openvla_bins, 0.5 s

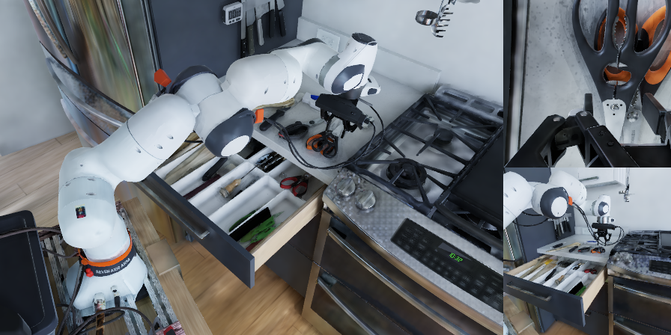R 278 -121 1293, -5 64 76, -83 -45 32, 52. Camera 873, 0 -71 -71

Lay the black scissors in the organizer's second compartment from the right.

128 135 135 128 128 129 151
